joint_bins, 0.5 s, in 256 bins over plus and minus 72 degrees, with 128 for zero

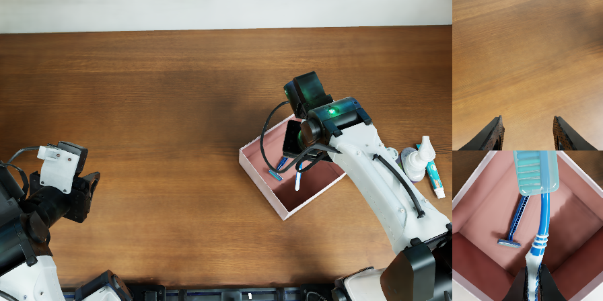R joints 20 89 75 -65 7 34, 307 -159 164, 24 -3 -97, -23 -97 -2, 8. L joints 31 48 55 -62 35 40, 224 272 250, 70 -24 -68, -32 -95 0, 35. Camera -1 7 920, 37 0 -93, -1 -100 -1

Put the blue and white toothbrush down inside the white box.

128 134 110 153 127 123 0 128 128 128 128 128 128 92
